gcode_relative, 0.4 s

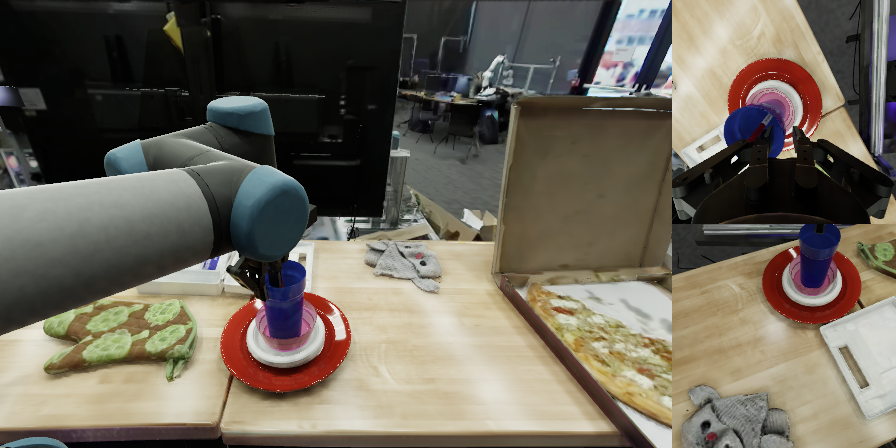R 388 14 175, 10 -1 -99, -98 17 -10, 28. Camera 2 -239 535, 84 29 -47, 35 -94 4

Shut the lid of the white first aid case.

G91 G1 X-1.9 Y0.1 Z18.8
